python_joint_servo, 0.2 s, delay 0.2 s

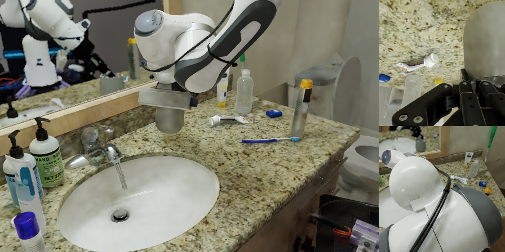R joints 9 21 -22 -112 -44 134 105, 613 -237 136, 4 -62 -78, 100 7 0, 7. Camera 246 626 527, 33 -83 -45, -93 -37 0
arm.servo_j([0.163, 0.373, -0.383, -1.949, -0.773, 2.331, 1.838])
arm.gripper.move(0.007)

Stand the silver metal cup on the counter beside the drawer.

arm.servo_j([0.139, 0.473, -0.376, -1.868, -0.718, 2.315, 1.812])
arm.gripper.move(0.000)
